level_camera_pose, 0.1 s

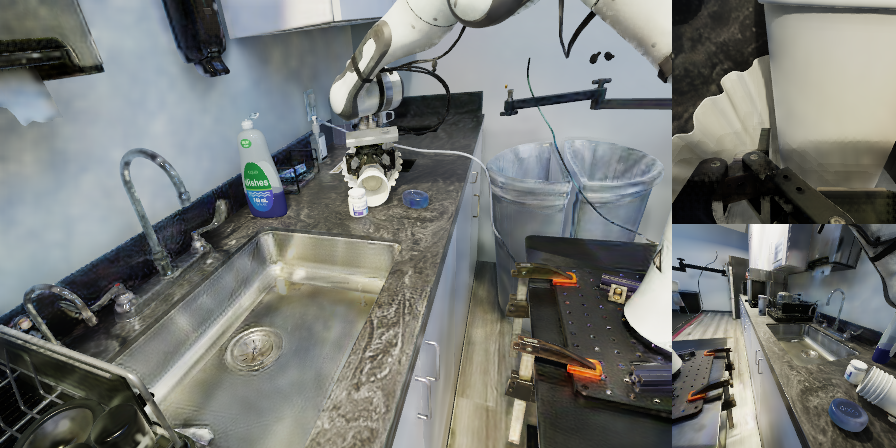R 54 402 995, 0 100 -1, -100 0 4, 77. Camera 569, -6 46 88, 99 14 0
R513600499500600499400500504077

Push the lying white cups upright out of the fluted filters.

R514603502501600499400501504076
